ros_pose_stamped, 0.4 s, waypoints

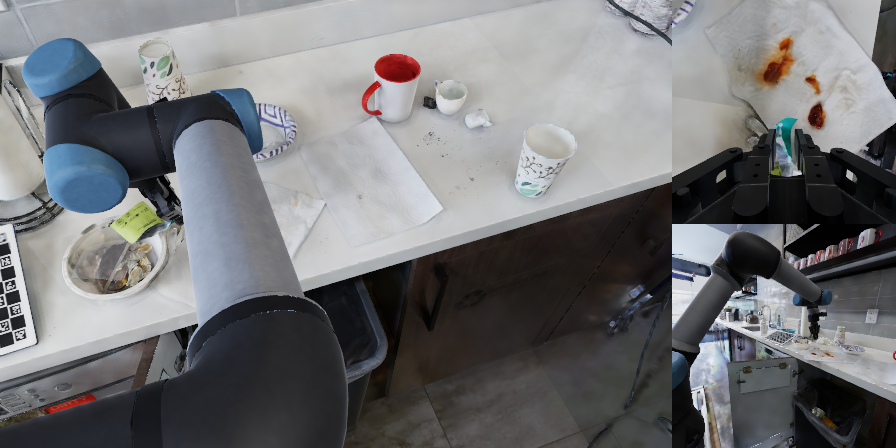R 722 72 110, 2 -23 -97, -99 -17 2, 17. Camera 151 8 759, 57 -19 -80, -31 -95 0
pose: {position: {x: 0.7223, y: 0.0717, z: 0.1096}, orientation: {x: 0.759, y: -0.641, z: 0.082, w: 0.079}}
gripper: {position: 0.0169}

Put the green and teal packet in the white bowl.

pose: {position: {x: 0.6917, y: 0.1369, z: 0.1108}, orientation: {x: 0.760, y: -0.638, z: 0.092, w: 0.082}}
gripper: {position: 0.0000}
